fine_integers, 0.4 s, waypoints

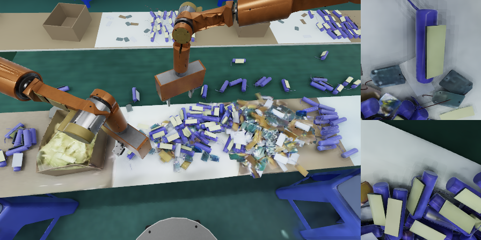R 676 -57 83, 5 -1 -100, 36 -93 3, 84. L 507 119 55, 0 0 -100, 64 77 0, 84. Base. Head -6 62. Camera 296 -5 623, 47 -8 -88, -9 -100 4
67621,-5745,8350,30662,5706,684,8387,50655,11886,5542,10649,29538,29,8374,0,0,0,-1055,10789

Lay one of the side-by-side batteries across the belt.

63904,-2143,6193,30860,5760,29,8382,50653,11864,5545,10594,29559,-10,8376,0,4,8,-1038,10785
